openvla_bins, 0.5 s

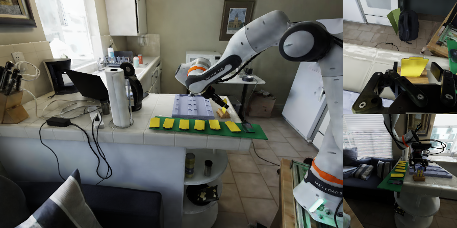R 307 -55 974, 80 49 34, 10 45 -89, 71. Camera 460, 1 -89 -45

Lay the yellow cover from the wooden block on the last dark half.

132 133 131 131 139 105 192
